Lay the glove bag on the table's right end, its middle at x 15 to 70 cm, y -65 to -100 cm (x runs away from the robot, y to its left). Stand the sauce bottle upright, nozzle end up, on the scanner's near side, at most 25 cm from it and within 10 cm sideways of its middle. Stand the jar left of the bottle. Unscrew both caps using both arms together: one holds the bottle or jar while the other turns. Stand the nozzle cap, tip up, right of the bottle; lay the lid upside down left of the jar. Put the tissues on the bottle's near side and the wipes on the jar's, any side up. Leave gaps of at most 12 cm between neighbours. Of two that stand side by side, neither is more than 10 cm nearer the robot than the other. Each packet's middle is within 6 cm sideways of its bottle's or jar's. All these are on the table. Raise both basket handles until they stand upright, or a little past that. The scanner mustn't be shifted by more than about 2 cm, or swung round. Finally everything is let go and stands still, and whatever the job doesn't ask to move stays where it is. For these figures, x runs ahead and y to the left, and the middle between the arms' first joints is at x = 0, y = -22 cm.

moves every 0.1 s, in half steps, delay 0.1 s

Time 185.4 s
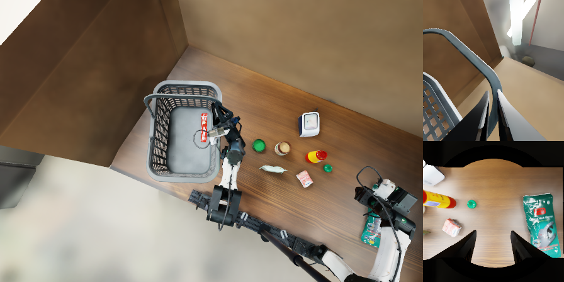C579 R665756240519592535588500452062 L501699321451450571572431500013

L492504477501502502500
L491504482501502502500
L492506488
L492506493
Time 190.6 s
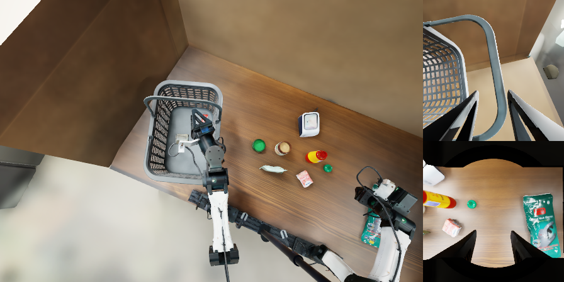C579 R665756240519592535588500452062 L481694313460504592513401510050

L492490539503516470500
L495502545501510479500
L495506540500506487500
L493504532503502492500
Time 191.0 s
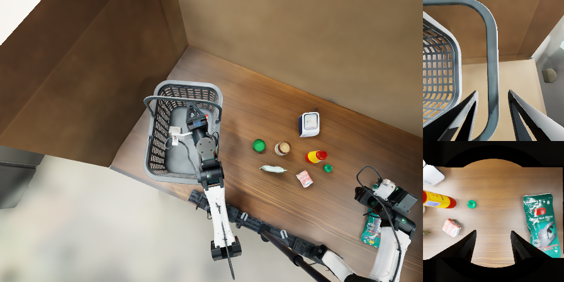C579 R665756240519592535588500452062 L480694319467508594502401510050

L493496519504500494500
L492492515505498496500
L491490513505498496500
L490494516505498496500
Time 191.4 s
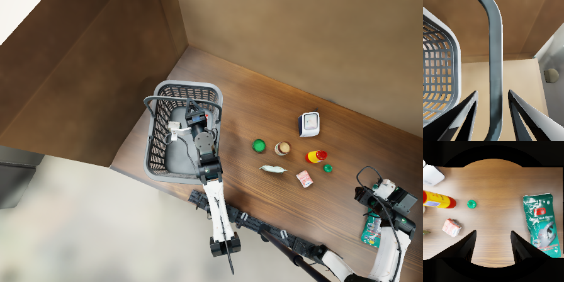C579 R665756240519592535588500452062 L479695322468509594502400510050

L489496519
L491494518
L491492513
L493492508
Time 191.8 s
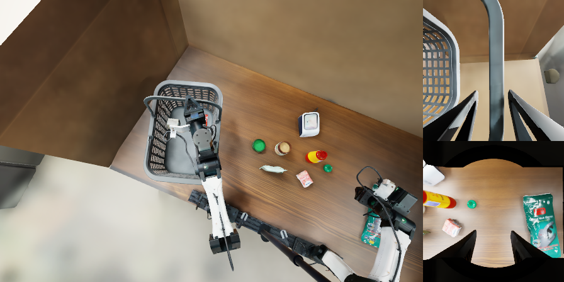C579 R665756240519592535588500452062 L478695325468509594501401510050

L493492503505496496500
L495492503503496496500
L495492503503496496500
L495492503503496496460
L496498500503496496460
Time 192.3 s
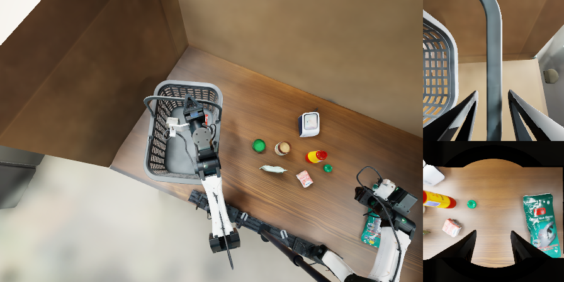C579 R665756240519592535588500452062 L478694325468508595501400509028

L496500502502498499473
L498500501502498499480
L498500501502498499480
L497500499502498499480
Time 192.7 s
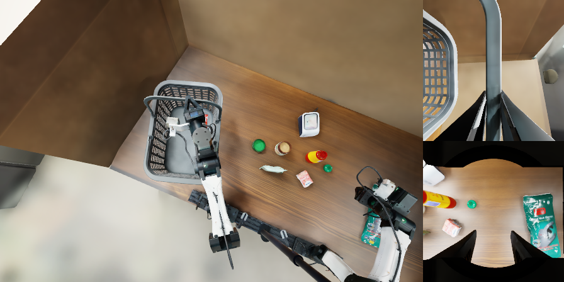C579 R665756240519592535588500452062 L478694325468508594501400509021

hold
hold
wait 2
L500506500504500498490
L500512500506500499490
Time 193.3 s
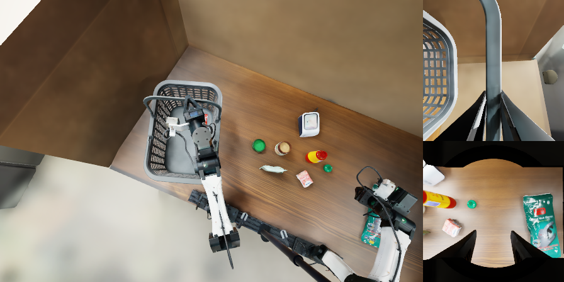C579 R665756240519592535588500452062 L477694326467507594500400507021

L503514496506502499490
L506516493504502498490
L505514487507504497490
L506514484512504497490
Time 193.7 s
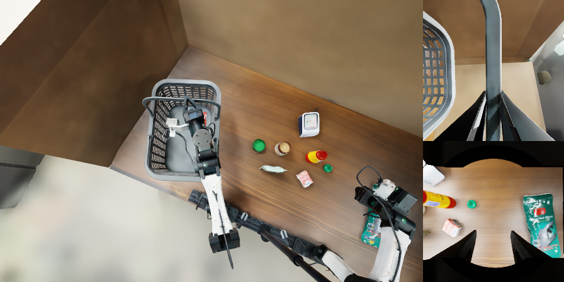C579 R665756240519592535588500452062 L477694325466501594500400501021

L506512480514504498490
L505512478514504496490
L505512482507506497490
L506512484507506497490
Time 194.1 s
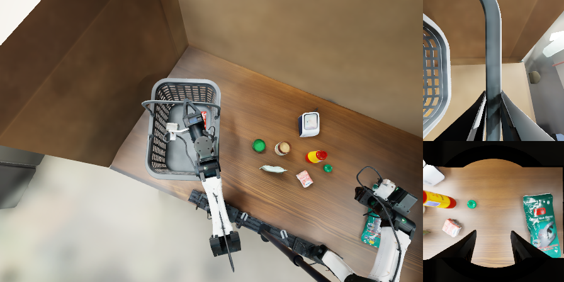C579 R665756240519592535588500452062 L477694323465492593500400491021

L505510482507506497490
L504510480507506497490
L504508480509506496490
L505508478509506496490
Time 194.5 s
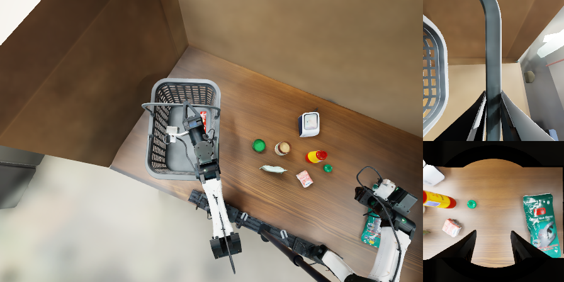C579 R665756240519592535588500452062 L476694320465486593499401485021

L504508485507506497490
L504508489503506496490
L506506493
L506506495
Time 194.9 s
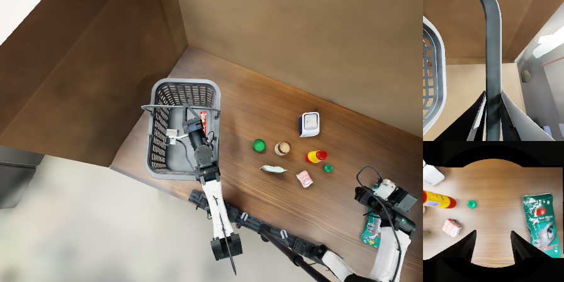C579 R665756240519592535588500452062 L476694319465483592499402482021

L506506495
L506506495
L505506496
L503506496
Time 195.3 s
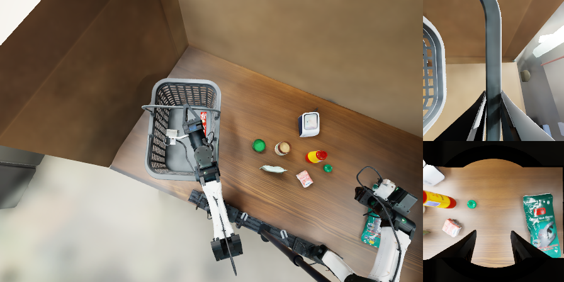C579 R665756240519592535588500452062 L477694318467483593499402482021

L502506499
L502506499
L500506500
L500504500
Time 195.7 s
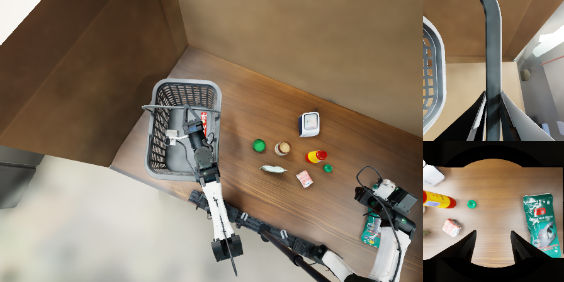C579 R665756240519592535588500452062 L477694318467483593499402482021

L500504500
L501504502
L499504503
L499504503
L499504503
L499504503
L499504503
L499504503
L501504502
L501504502
L501504502
L501504502
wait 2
L498504501499500498520
L498504501499498498520
L501502502498498501516
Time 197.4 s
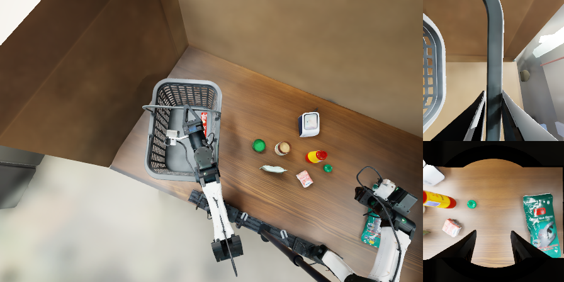C579 R665756240519592535588500452062 L477695318467485593491402481040

L500494500497496512500
L500494500497498517500
L500494500497498517500
L504498480496498515500
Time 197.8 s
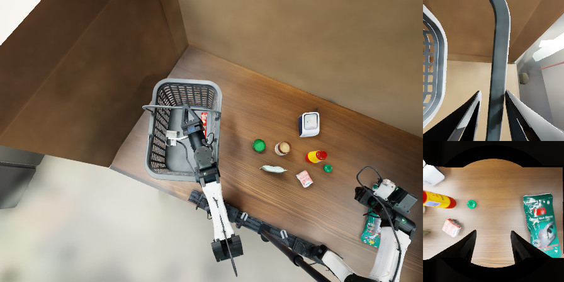C579 R665756240519592535588500452062 L476695318466485593492402481040

L504500463497498512500
L506500446500500509500
L508496441502500508500
L498502450490498511500
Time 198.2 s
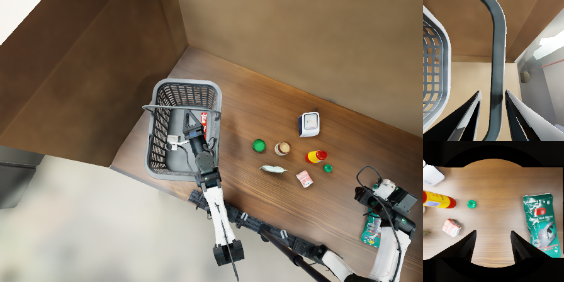C579 R665756240519592535588500452062 L477696311466485593494402482040

L490512460481496516500
L483514459471494523500
L480510454466494527500
L479496450466494531494
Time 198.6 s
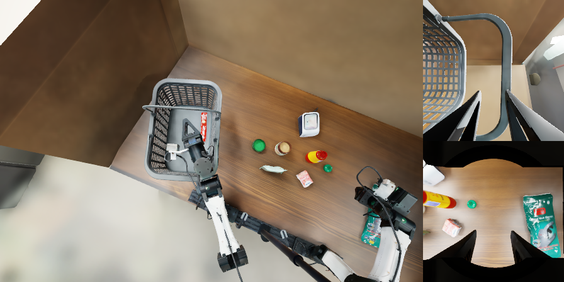C579 R665756240519592535588500452062 L474706305463503593498400503040

L480474448470494534494
L480470448469496537494
L477474447467496538500
L477478447466496536500
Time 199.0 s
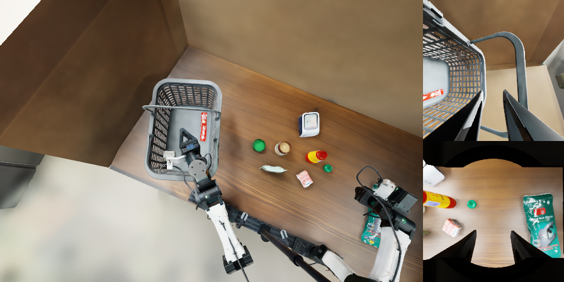C579 R665756240519592535588500452062 L470710296457521588508404527032

L477480447464496537500
L475480448464496537495
L473480447464494537495
L469482444462494538495
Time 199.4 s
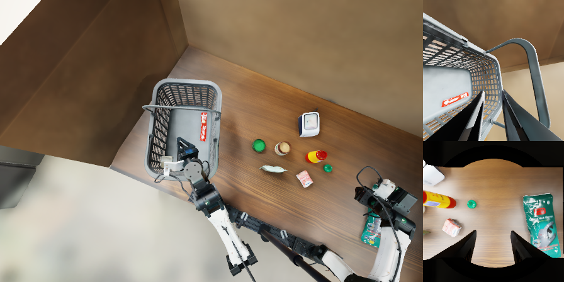C579 R665756240519592535588500452062 L467713288453536580518415549027

L465484444461492539500
L462486443460492537500
L461490441457492536500
L459492442456492534494
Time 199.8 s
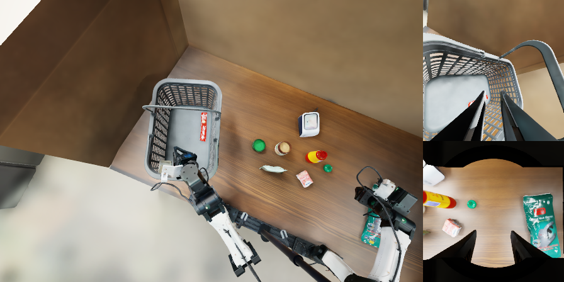C579 R665756240519592535588500452062 L462717279445547568526431568025

L459492442455492535494
L459490442455492535495
L460490439455492535500
L459490437454492533500
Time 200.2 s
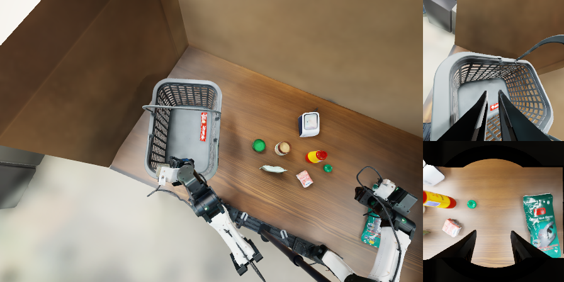C579 R665756240519592535588500452062 L457720271436555554530454583017

L461488441455492532500
L470484455465494525500
L473484462469494523494
L476486463472494520494
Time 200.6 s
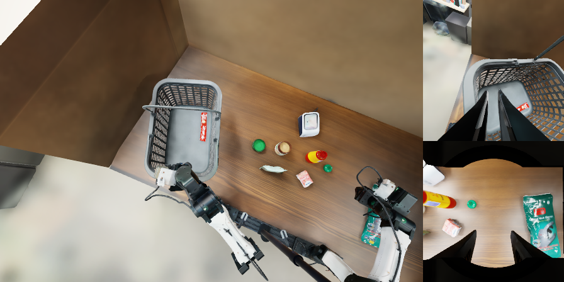C579 R665756240519592535588500452062 L453722265429557541532474591014

L477490465474494519500
L480492467476494516500
L485494474481494511500
L486498476483494510500
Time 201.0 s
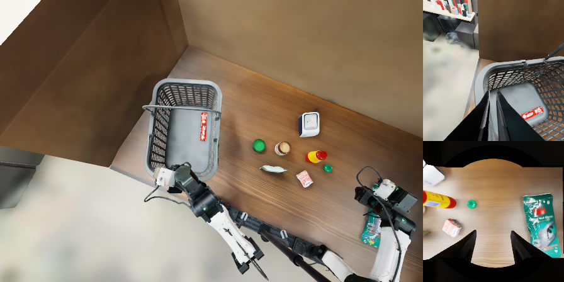C579 R665756240519592535588500452062 L451721261424556534532486594011

L486504476482494509500
L486506476480496509500
L487510477480496509500
L489506481486496507500
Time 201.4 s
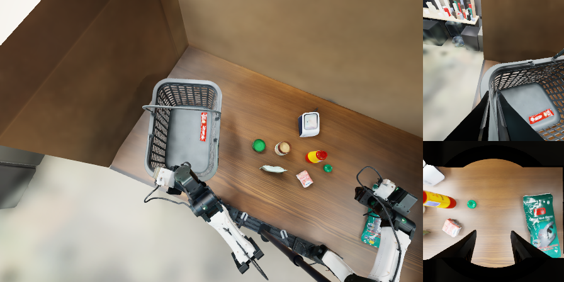C579 R665756240519592535588500452062 L450722259422556529531494595011

L491500486492496506500
L493496490494498505500
L494498492495498504500
L494498492
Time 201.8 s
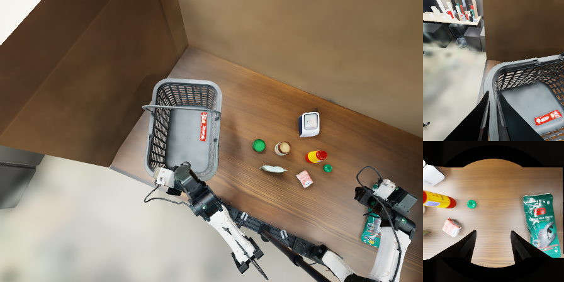C579 R665756240519592535588500452062 L449723259422556527530497595011

L494498492
L495496494
L497496495
L498498496
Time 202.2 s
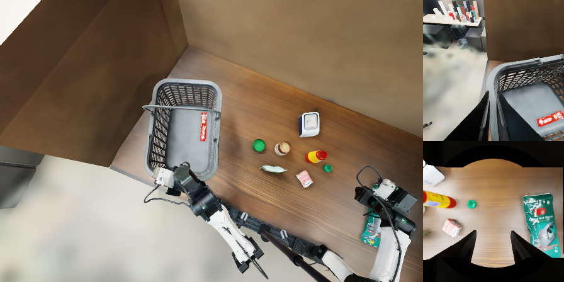C579 R665756240519592535588500452062 L449723258421556525530499595011

hold
hold
hold
hold
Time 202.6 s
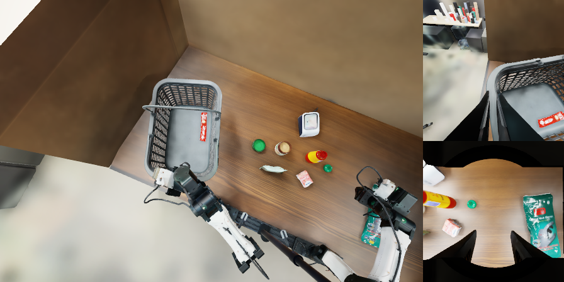C579 R665756240519592535588500452062 L449722257420555525530499596011

L498504501500494500500
L494508501501490502500
L492512502501488502500
L491516504503486501500
L490516507503484501500
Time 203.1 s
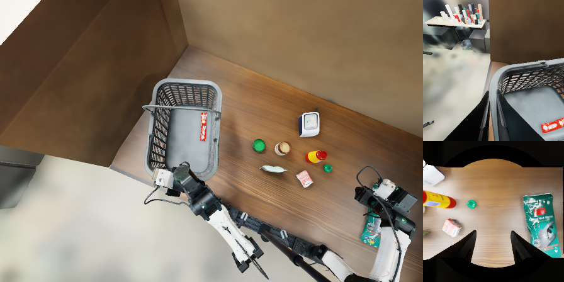C579 R665756240519592535588500452062 L447724257418554520524500597011

L492514506503486501500
L491514504503486501500
L493514503504486503500
L495516504503488501500
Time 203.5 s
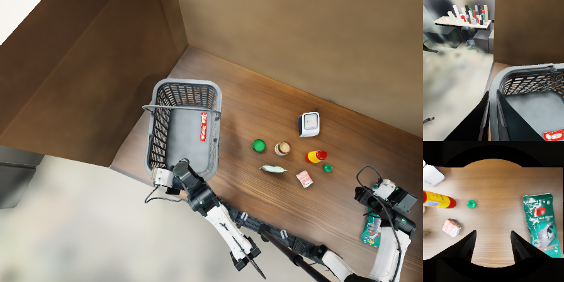C579 R665756240519592535588500452062 L445725257416552515517500598011

L498518505502492499500
L498516505
L502516508
L503518507
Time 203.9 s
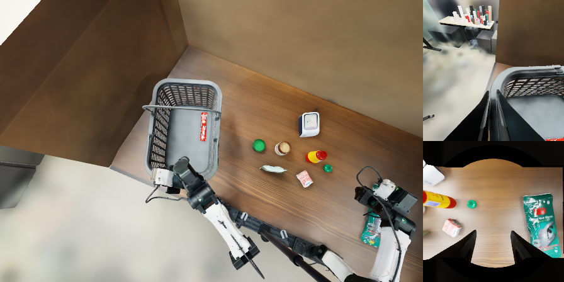C579 R665756240519592535588500452062 L445728256415552512514500599011

L503518507
L503516507
L505518506
L505522506
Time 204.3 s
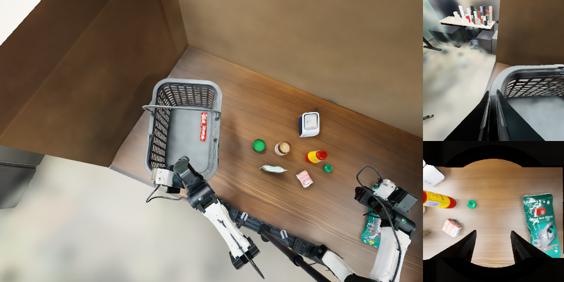C579 R665756240519592535588500452062 L445729256415551512513499599011

L500500500500500500500
hold
hold
hold
L502500504500502500527
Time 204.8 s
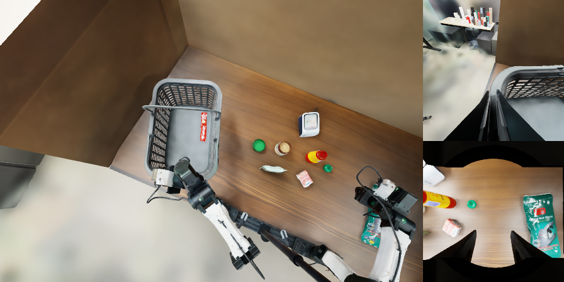C579 R665756240519592535588500452062 L445729256414550512513499599011

L502500504500502500527
L503502505502502499513
L503502505
L502502504
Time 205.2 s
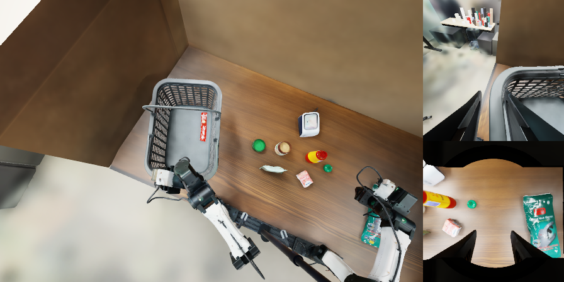C579 R665756240519592535588500452062 L444729256414550511513499599038

hold
L504506505498502496500
L506510508
L507510510497502495500
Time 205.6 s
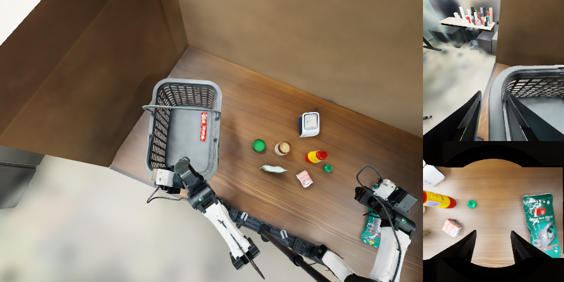C579 R665756240519592535588500452062 L445730257415551512514500599038

L505504506
L504498503
L502492504
L502492504
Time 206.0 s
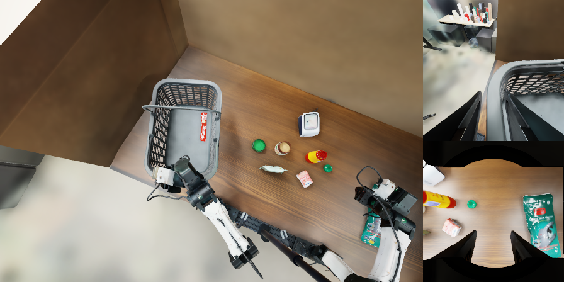C579 R665756240519592535588500452062 L445732257416553511514502599038

L501492502
L501490502
L498492501
L498490501
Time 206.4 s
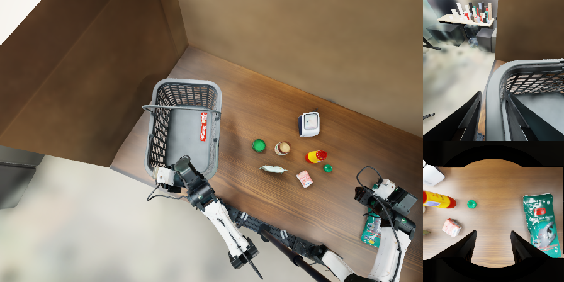C579 R665756240519592535588500452062 L446732257416553512514501599038

L498492501
L498494501
hold
hold
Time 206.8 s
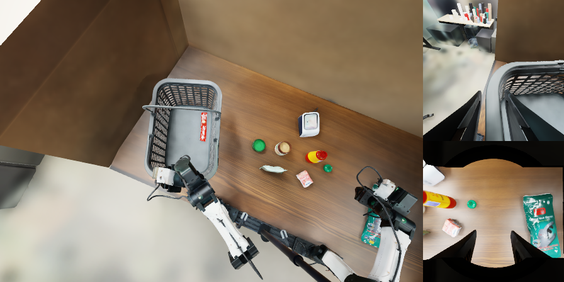C579 R665756240519592535588500452062 L446731257416553512514500599038

hold
L500498500501500502495
L500498500501500502495
L500498500501500502494
L500498500501500502494
L500498500501500502494
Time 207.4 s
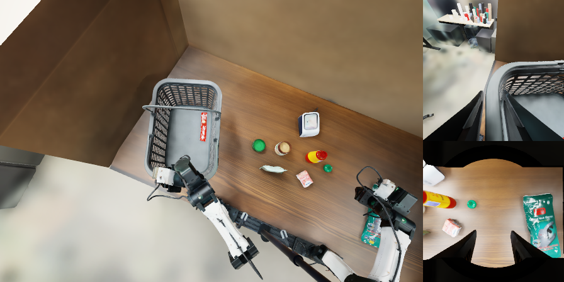C579 R665756240519592535588500452062 L446731258416553512514500599029

L499500498500500500494
L499500498500500500494
L499500498500500500494
L499500498500500500494
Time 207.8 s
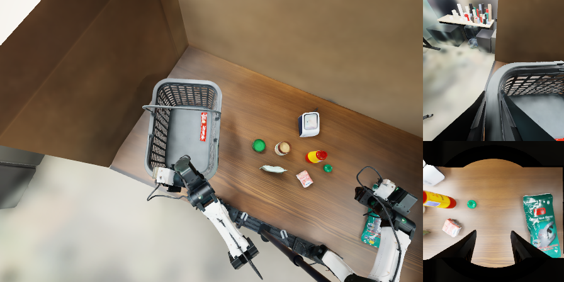C579 R665756240519592535588500452062 L445730258416553512514500599021

L500500500500500500494
L500502500500500500495
L500502500500500500495
L500502500500500500507
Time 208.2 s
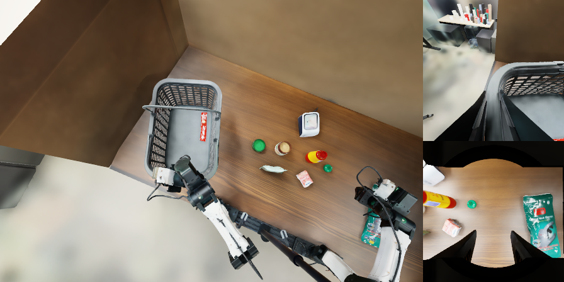C579 R665756240519592535588500452062 L445730258416553512514500599021

L500502500
hold
hold
L502502499500500500514
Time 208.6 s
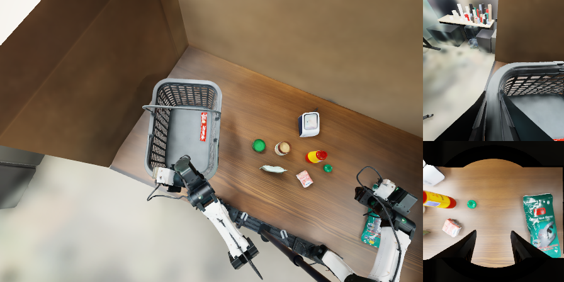C579 R665756240519592535588500452062 L445730258416553512514500599021

L502502499500500500508
L501504497
L500506500
L500506500
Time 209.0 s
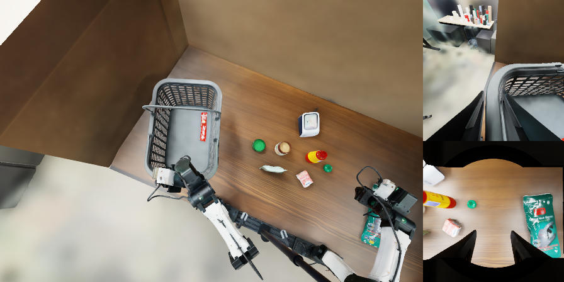C579 R665756240519592535588500452062 L445730257415552513514499599029

L500506500
L500506500
L500508500
L500510500
L500510500
L500508500
L500506500
L500506500
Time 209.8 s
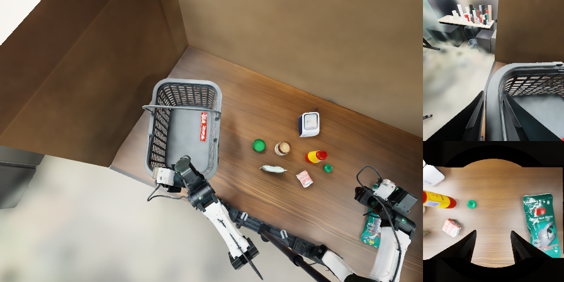C579 R665756240519592535588500452062 L445730257416552512514499599029

L500504500
hold
L500500500500500500495
L500500500500500500495
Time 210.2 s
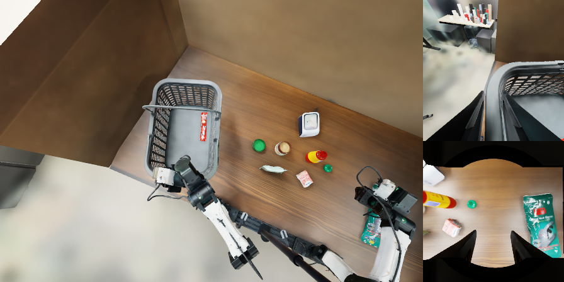C579 R665756240519592535588500452062 L445731257416552512514500599026

L500500500500500500494
L500500500500500500494
L500500500500500500494
L500500500500500500494
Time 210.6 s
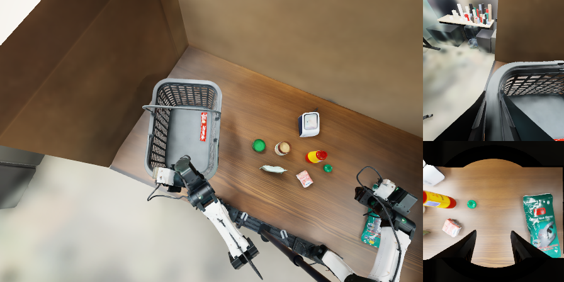C579 R665756240519592535588500452062 L446731258416552512514500599021

L499500498500500500495
L499500498500500500495
L500500500500500500507
hold
hold
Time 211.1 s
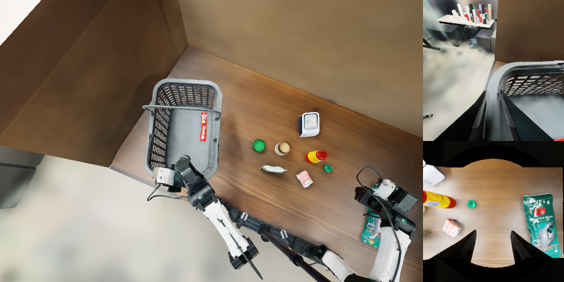C579 R665756240519592535588500452062 L446731258416552512514500599021

hold
L504500498
L507500497500496500500
L513498494498494501500
L518496491498492501500
L518488491491492500500
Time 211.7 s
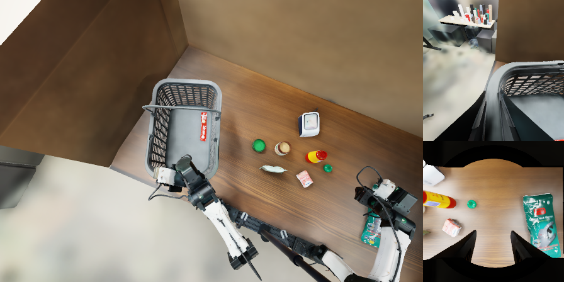C579 R665756240519592535588500452062 L447731257415552510512500599021

L515476495487492500500
L507456501474494501500
L501438506464496504500
L497420512460498508500
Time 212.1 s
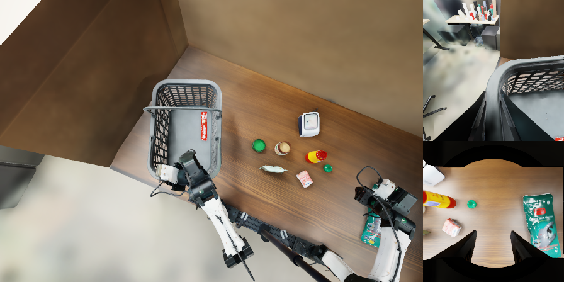C579 R665756240519592535588500452062 L450730257418557499511517598022

L492406517460498514500
L490400516458498518500
L489402519458500520500
L491414528468500517500
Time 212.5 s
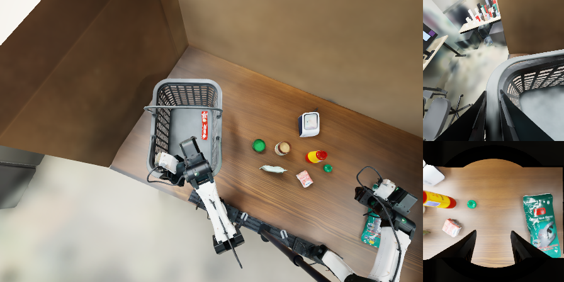C579 R665756240519592535588500452062 L450720259418554483512546588020

L494426529475500516500
L494446520489500514500
L493462514502500513500
L497470508507500510500
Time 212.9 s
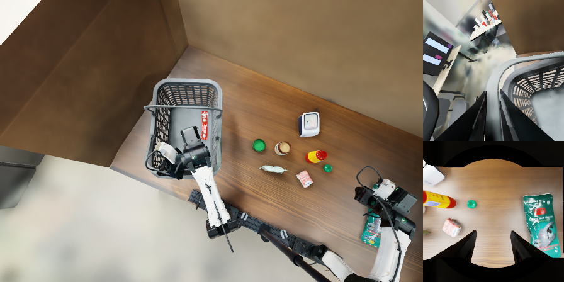C579 R665756240519592535588500452062 L449714262416549477511558581020

L497472508507500510500
L497472508506500508500
L499472507508500507500
L497476504508498507500
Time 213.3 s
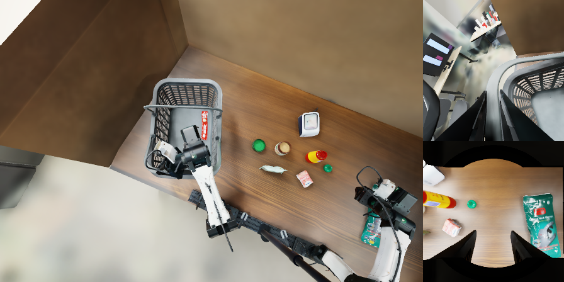C579 R665756240519592535588500452062 L449712263415548477511558581020

L498484501507498506500
L499488498504498505500
L498492496503498505500
L498492496
